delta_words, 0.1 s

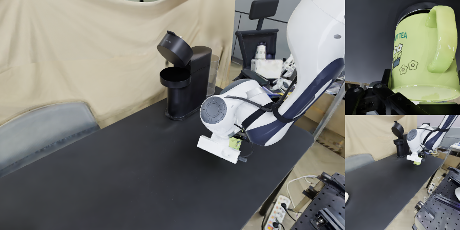R 234 569 584, 38 76 52, -82 3 56, 83. Camera 663, 0 63 78, 100 0 0

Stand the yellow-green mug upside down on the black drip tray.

R left 1 down 5 away 1 tipaway 0 open 1
